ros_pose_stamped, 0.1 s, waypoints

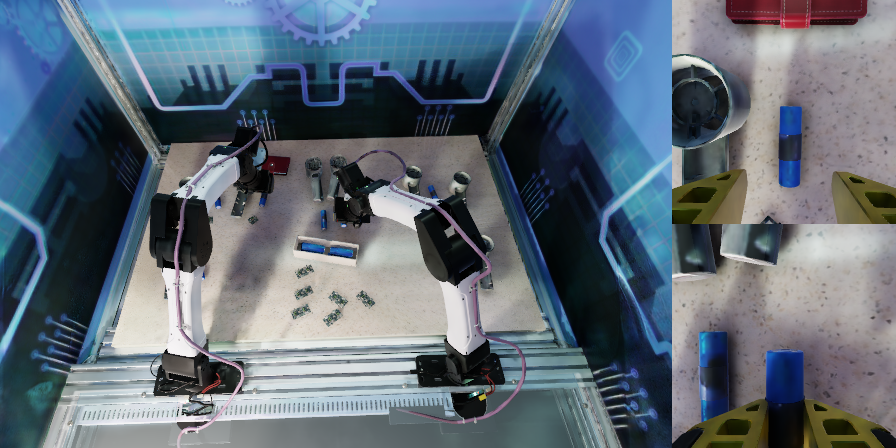R 427 -48 36, 36 26 -89, 4 -96 -27, 18. L 517 201 75, 40 -5 -92, -13 -99 0, 46. Camera -147 -8 901, 54 -2 -84, -3 -100 0
right_pose: {position: {x: 0.4274, y: -0.0481, z: 0.0361}, orientation: {x: -0.973, y: 0.007, z: -0.185, w: 0.137}}
right_gripper: {position: 0.0175}
left_pose: {position: {x: 0.5173, y: 0.2009, z: 0.0745}, orientation: {x: 0.977, y: -0.065, z: 0.204, w: 0.012}}
left_gripper: {position: 0.0464}

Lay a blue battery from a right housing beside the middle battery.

right_pose: {position: {x: 0.4382, y: -0.0388, z: 0.0449}, orientation: {x: -0.967, y: 0.015, z: -0.205, w: 0.149}}
right_gripper: {position: 0.0046}
left_pose: {position: {x: 0.5173, y: 0.2009, z: 0.0745}, orientation: {x: 0.976, y: -0.068, z: 0.205, w: 0.013}}
